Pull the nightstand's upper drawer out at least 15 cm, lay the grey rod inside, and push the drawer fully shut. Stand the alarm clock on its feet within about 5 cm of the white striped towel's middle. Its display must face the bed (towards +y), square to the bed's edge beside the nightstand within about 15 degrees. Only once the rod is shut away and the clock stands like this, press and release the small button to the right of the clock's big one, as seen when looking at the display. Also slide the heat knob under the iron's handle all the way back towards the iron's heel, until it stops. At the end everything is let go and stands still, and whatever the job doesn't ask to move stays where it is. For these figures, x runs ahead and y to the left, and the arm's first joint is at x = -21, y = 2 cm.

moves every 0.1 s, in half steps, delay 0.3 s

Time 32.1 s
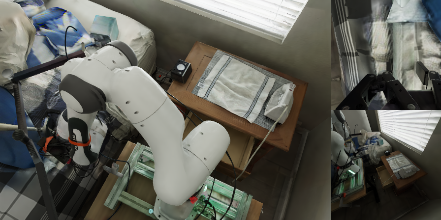C564 R384787339458590494421467552042e461638338

R497514503
R499512502
R499506502
R500504500
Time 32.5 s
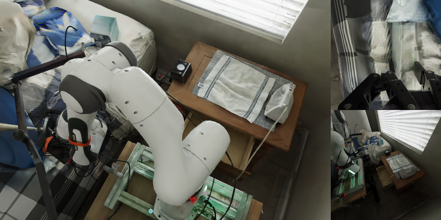C564 R384788339458590494421466551038e461639339

R503504500
R503504500501500498462
R503504500501502498462
R503504500501502498465
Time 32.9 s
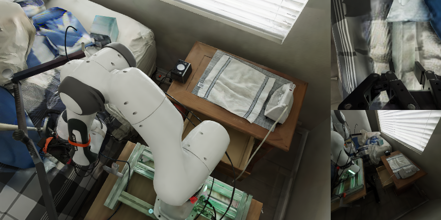C564 R383789339458590495421466550038e460640338

R503504500500502500469
R503504500498502499469
R504504498498502499469
R504504498
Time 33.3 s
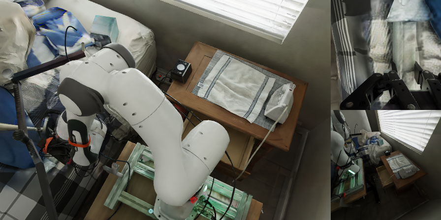C564 R383789339457590495420465549031e459640338

R504504498
R504504498
R504504498
R520480499
R534458498
R549436498
R561414497
R547416498
R528426495
R515442492
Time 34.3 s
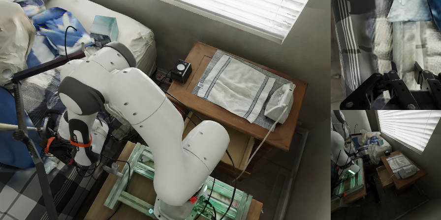C564 R387788340459591495420466550031e461638338

R508456488
R504462490
R502464491
R501466496
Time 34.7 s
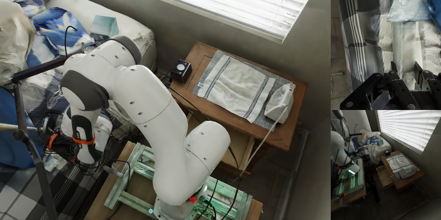C564 R391782340459591496421467551031e464632337

R501474498
R503486500
R503496500
hold
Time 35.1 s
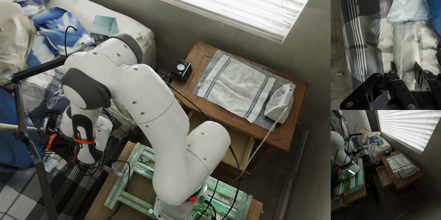C564 R391779339458591495421466550031e466630337

R498506499
R496506499
R496506499
R496506502
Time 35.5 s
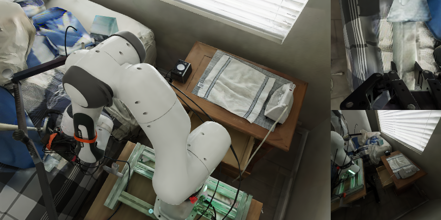C564 R392777339458590495421466550031e467628337

R496506502
R496506502
R496506502
R496506502
R496506502
R496504502
R496504502
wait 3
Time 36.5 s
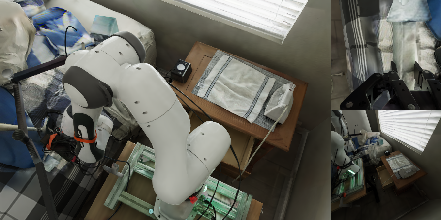C564 R392778339458590495421466550031e467628337

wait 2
R527496515500502497490
R552492532498506496490
R575488547497508495490
R574486543495508496490
R582478543495508496490
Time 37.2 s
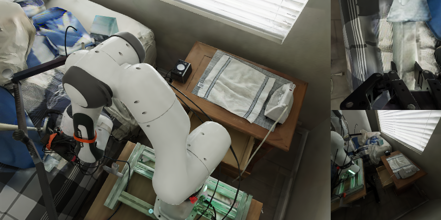C564 R392778340458591495421466551031e467629338

R585474537495508496490
R592470538497510495490
R577472527497508495490
R580474527497506495490
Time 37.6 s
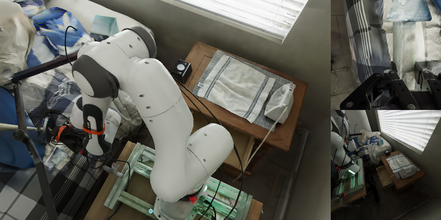C564 R401779347459591495422468555031e473628343

R583476527497506495490
R591476532497508495490
R578478526498506496490
R582480524495512496490
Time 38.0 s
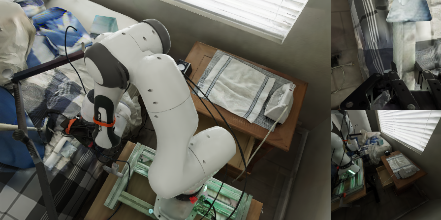C564 R411778354461592495424471559031e481625348

R585482521493516496490
R594484523493522496490
R579484519494518498490
R581486517493520496490
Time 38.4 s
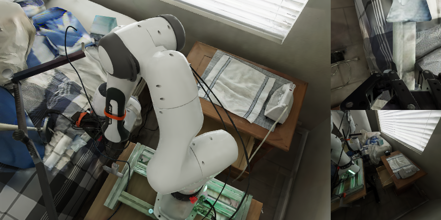C564 R422777359463593496427474563031e489624351

R582486516493522496490
R589488520493526496490
R576486513494520498490
R580488512494520498490e567480500
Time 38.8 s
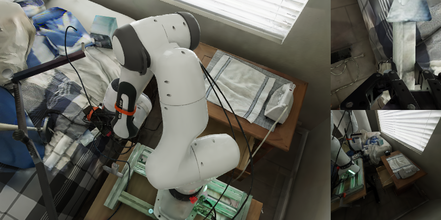C564 R433778364464593496434478571031e498623354

R586490508493522496490
R596492509493522496490
R581490504495516496490
R585492503495516496490
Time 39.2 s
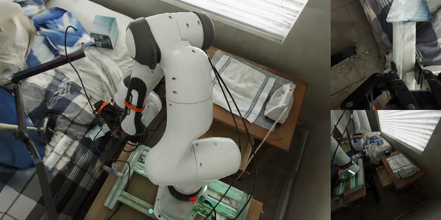C564 R444779368465594496442481579031e506623356

R589494501495516496490
R598496500495518496490
R582494497497514497490
R587496494498516496490
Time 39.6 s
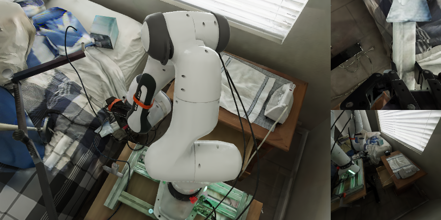C564 R456780370466594496451485586031e515623358

R592498492498516496490
R602500493500520494490
R583494496501516496490
R585494494501516496490
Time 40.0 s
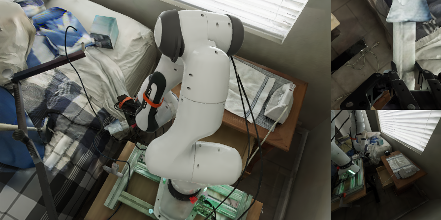C564 R467781371467594496459489590031e523623358

R587492494503516497490
R597494492503518497490
R582492492504514498490
R583492490504514498490
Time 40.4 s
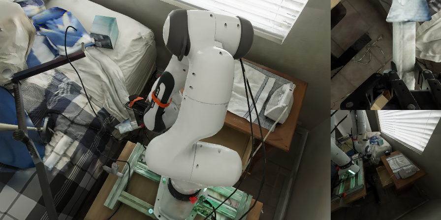C564 R480783370470595497467493594031e528623357

R584494489504514498490
R593496488504516498490
R576492489504512498490
R580494488504514501490
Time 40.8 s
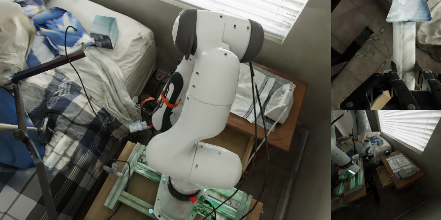C564 R492785370472596498476495597031e534623356

R581496486503514500490
R593500485503516500490
R576498486503512500490
R575502484503514500490
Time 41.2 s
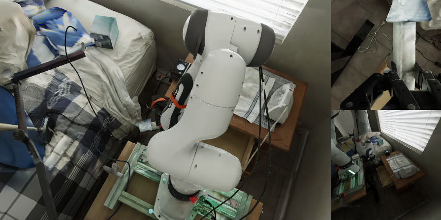C564 R504786369474597499484496599031e540623355

R578506483501514498490
R588508481501516498490
R571506485501512498490
R575512484501512498490
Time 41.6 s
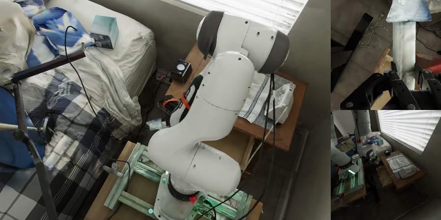C564 R516787368475597501493497600031e548623352

R580518485500514497490
R588524484498516496490
R573522487500512497490
R573528484500512500490
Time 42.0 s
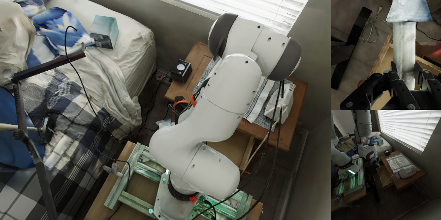C564 R528788367477597503502498600031e554624349

R574536479502514501490
R584544477503516503490
R568538480503512503490
R562548477506514505490
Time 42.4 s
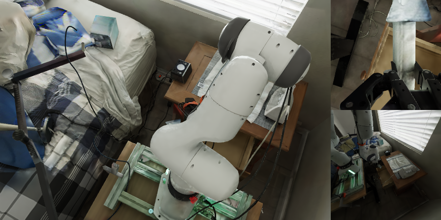C564 R539791365479598504511499599031e561626347

R558556476509514505490
R561564476510516506490
R547554483512512505490e575568459
R544562486513514506490
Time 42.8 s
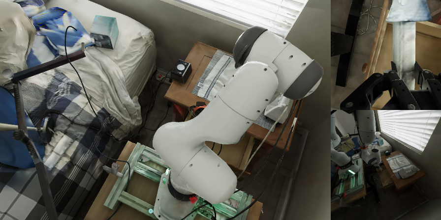C564 R549797362478597505520499598031e570632343

R542568489515518508490
R543578493515522508490
R535566496513518506490
R530574508514512502490
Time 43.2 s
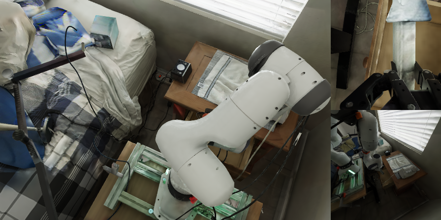C564 R557806358476597509527498596031e581641337

R524580518516504500490
R523586525515500498490
R519594533515496495490
R517598539515494495490
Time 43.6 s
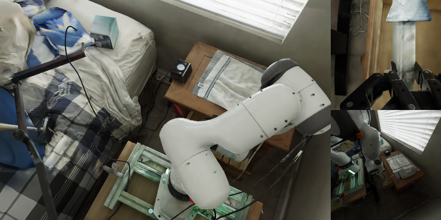C564 R563816356475596514535496594031e589652331

R513598540515492495490
R511598542514490493490
R511592542514490493490
R510582538512492492490
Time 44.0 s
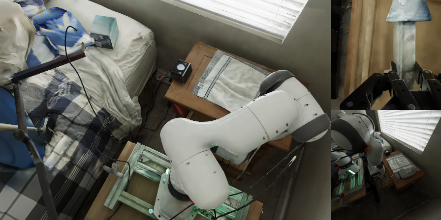C564 R566828359475595517533492594031e592665331

R509570532512492492490
R507548525511494494490
R505540518510496495490
R505532515508496497490
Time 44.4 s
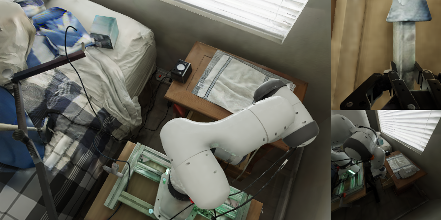C564 R568840363477595519529488595031e591678331

R502528513508496497490
R501526511507496498490
R499524510507498498490
R499522507507498498490
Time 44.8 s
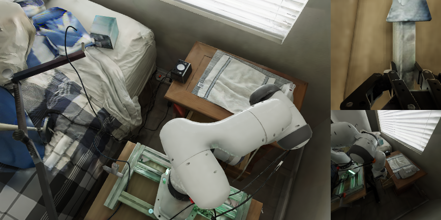C564 R569847365478595520528486595031e590685332

R498520506507498498490
R499518504507496498490
R499512504506498500490
R499506504
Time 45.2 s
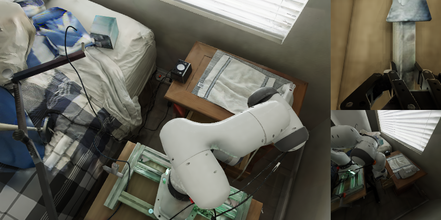C564 R569850366478595521527485595031e590688332

R497502503
R497500503
R496500502
hold
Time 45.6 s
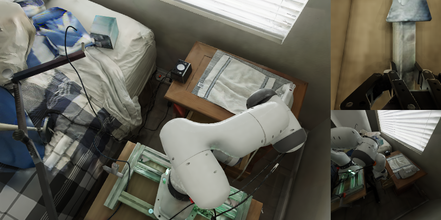C564 R569852367479595521527485595031e589690331

hold
hold
hold
hold
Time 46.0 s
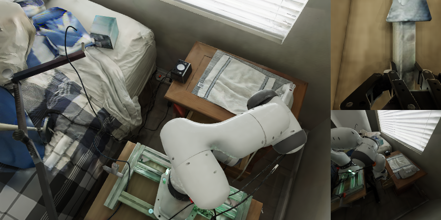C564 R569852367478595522526484595031e590691330

hold
hold
hold
R497500500500500500517
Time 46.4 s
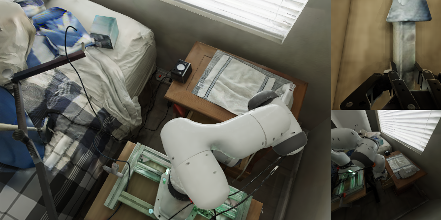C564 R569852367478595523526483595031e590691330

R497500500500500500517
R498500499498500499517
R500500500498500499510
R504498501
R506498500
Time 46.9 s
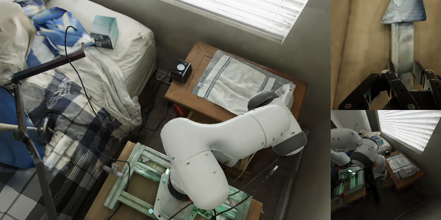C564 R568852367478595523526483595042e590691330

R507498498
R508498497
R508498497
R508498497
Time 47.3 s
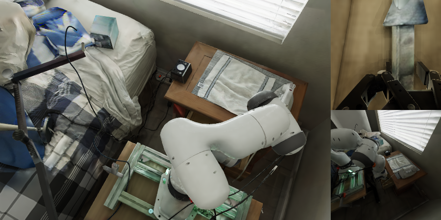C564 R568852367478595524526482595048e590692330

R505498497
R504498498
R498466490499500502500
R493436483499498502500
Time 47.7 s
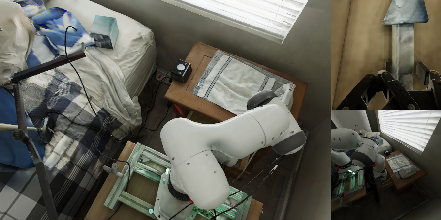C564 R568852367479595523526482595048e590691330

R483398464493482505500
R475370449488468508500
R469348435482454511500
R465336422478446513500
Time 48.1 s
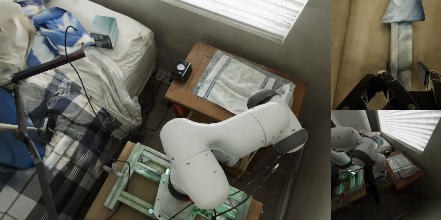C564 R569849367479595523525482595048e590687331

R473370434482458511500
R470366437484456512500
R467364437485452514500
R466360451482448508491e476346458
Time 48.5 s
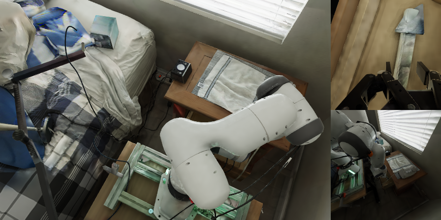C564 R567832361473596512508490599048e592669330

R472354465479448500491e448338489
R476358485475448489480
R477362502470448482487
R480372511470448477476
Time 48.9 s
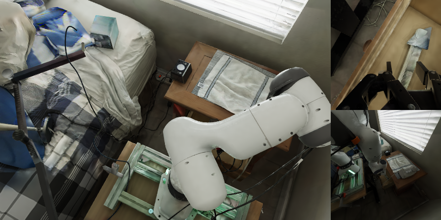C564 R563816354468595498488498599042e591650324

R484382515470450474486
R486408504470452474475
R487432491471454472483
R487464478478454473488e413460548
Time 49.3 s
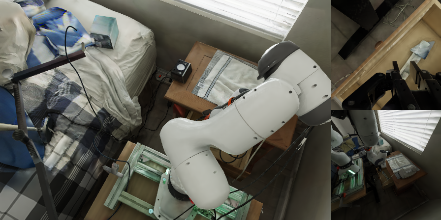C564 R559798356478595480464511593021e579631331

R490486472484450473493
R495512461490448472500
R497526455491446474500
R495544451493446475500
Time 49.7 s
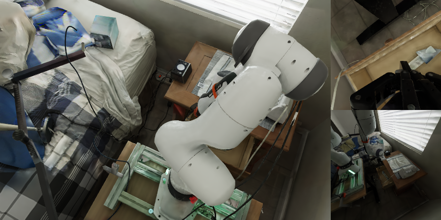C564 R554790357497594465446528580000e564622339

R491562450494446476500
R488576447494446476500
R488586447494446476500
R492590458494446476500
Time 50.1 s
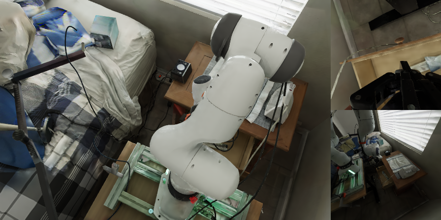C564 R551793351518592464432538562000e554623349

R495594469495446475500
R500602482501452480500e443622575
R502612489506456487500
R505606494507464492500
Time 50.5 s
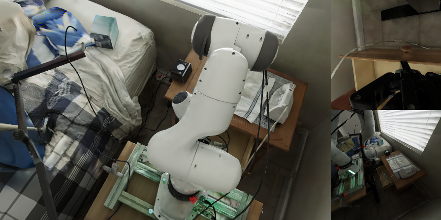C564 R547802341537587468423548541000e544633360

R518600519515468489500
R530594542523470483500
R539576571530476478500
R540560588534480476500
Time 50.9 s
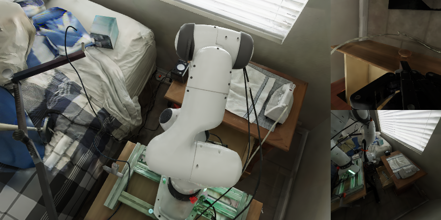C564 R546814337549584478420554526000e535647369

R541544602535482478500
R546534620537482476500
R545526622535484478500
R547522623534484479500
